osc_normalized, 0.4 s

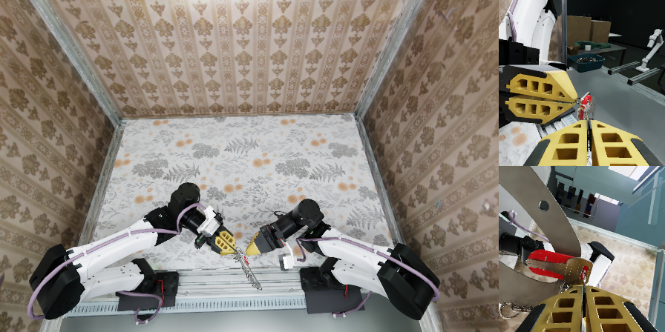R 38 -39 248, -54 84 3, -26 -20 95, 2. L 46 10 249, -60 -80 -8, -80 59 9, 2. Camera -148 -39 973, 53 -1 -85, -3 -100 -1

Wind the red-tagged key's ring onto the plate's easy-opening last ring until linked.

[0.006, 0.010, -0.010, -0.004, 0.005, -0.001, 1.00, 0.000, 0.000, 0.000, -0.001, -0.003, 0.003, 1.00]
